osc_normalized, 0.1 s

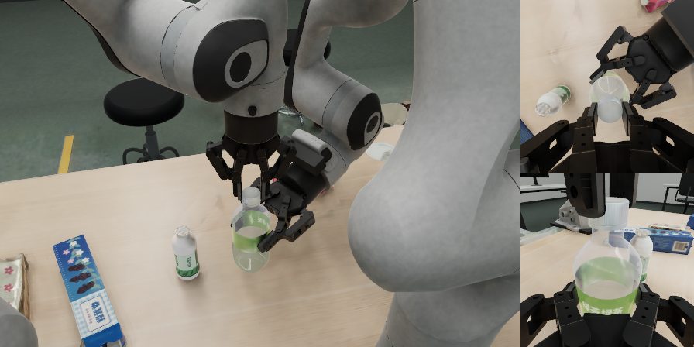R 287 -93 71, -47 82 -33, 87 50 0, 58. L 286 -93 174, 2 1 -100, -19 -98 -1, 28. Camera -247 22 629, 76 -19 -62, -24 -97 0

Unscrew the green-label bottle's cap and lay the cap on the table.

[0.000, -0.001, 0.003, 0.000, 0.000, 0.000, 0.58, 0.000, -0.001, 0.038, 0.001, -0.003, 0.028, 1.00]
